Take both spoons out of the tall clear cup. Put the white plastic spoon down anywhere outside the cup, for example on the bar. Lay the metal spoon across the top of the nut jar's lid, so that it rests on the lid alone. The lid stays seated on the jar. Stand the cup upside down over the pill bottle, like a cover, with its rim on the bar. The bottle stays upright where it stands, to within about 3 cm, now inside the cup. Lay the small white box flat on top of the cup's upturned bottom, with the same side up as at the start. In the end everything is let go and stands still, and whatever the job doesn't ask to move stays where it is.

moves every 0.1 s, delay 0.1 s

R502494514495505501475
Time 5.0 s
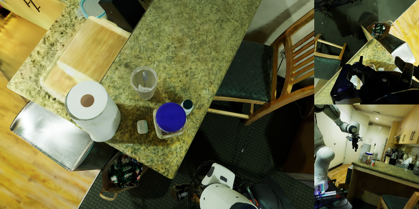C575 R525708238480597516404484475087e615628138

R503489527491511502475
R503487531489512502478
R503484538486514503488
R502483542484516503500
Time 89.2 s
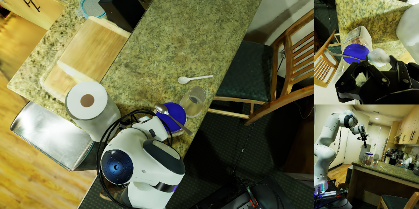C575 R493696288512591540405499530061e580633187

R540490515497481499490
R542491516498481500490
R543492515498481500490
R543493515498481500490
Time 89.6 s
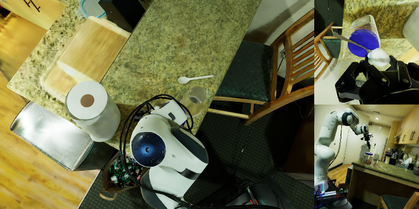C575 R504694297507591541401500515061e585631185

R534493508498485500490
R533493508498485501490
R532493510498484501490
R536493513499482501490
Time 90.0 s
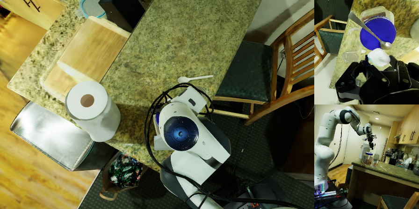C575 R515694304502591541400501502061e590629184

R530493510499485501490
R531493511499485501490
R531493512499484501490
R533493514499482501490
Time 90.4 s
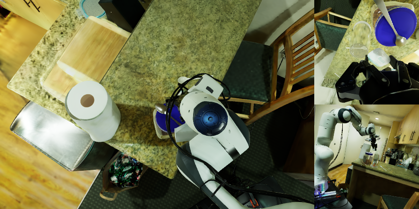C575 R526694310496591540401501489061e593628183

R528493511499485501490
R524498509499487501490
R517503505500488501490
R512506503500489501490
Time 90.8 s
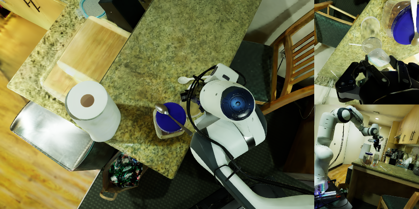C575 R536694316492592539403501477061e595628184

R507504500500491501490
R502505497499493501490
R498505496499495501490
R496506495499496502490
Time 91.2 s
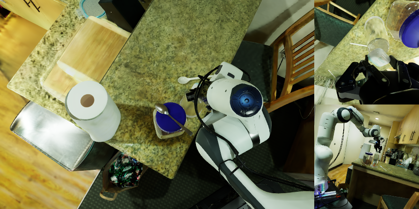C575 R539697318490592539404502472061e596628184

R496506496500496502490
R496506497500496502490
R497506497500496501490
R497505497500496501490
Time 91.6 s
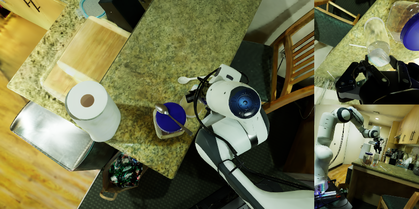C575 R539701318490592539404501472061e596628184

R497503497500496501490
R497500498500496501490
R497498498500497501490
R497496498499497501490
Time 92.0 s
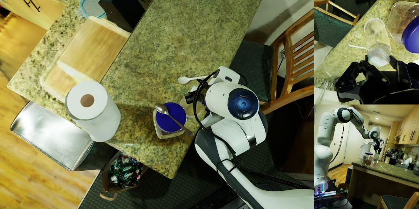C575 R539703317490592539404501471061e595628185

R497496497499497501490
R497496497499497501490
R497496497499497501490
R498496498499497501490
R498496498
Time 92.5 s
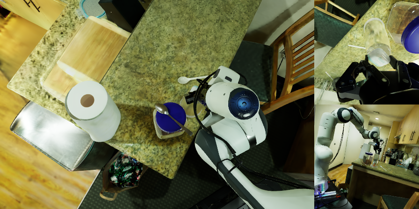C575 R538703317489592538405501470061e595628185

R499496498
R500496499
R501496499
R501497499
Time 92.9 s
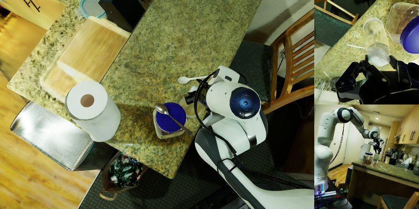C575 R538703317487592538405500468061e596628185

R501498498
R501500498
R501500498
R501501499
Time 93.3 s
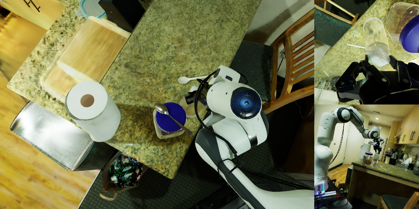C575 R538702317487592538405500468061e596628184

hold
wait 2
R501503500
R501505500
R501505500501500500522
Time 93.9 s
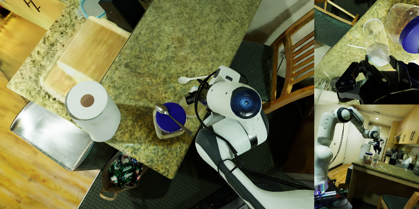C575 R538702317488592538405500468061e596628184

R501505500501500500522
R501505500501500500522
R501505500501500500515
R501505500501500500506
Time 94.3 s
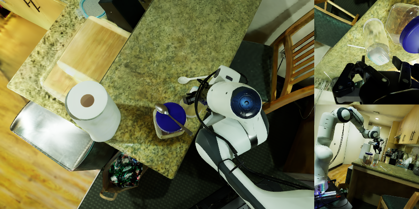C575 R538702317488592538405500468080e596628184

R501505500
R500504501
R500502502
hold
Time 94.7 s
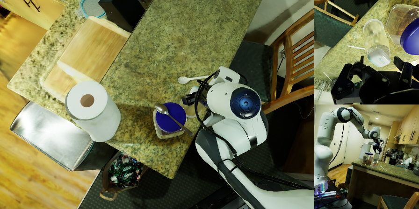C575 R539703316488592537405500468083e596628184

hold
hold
hold
R501491499
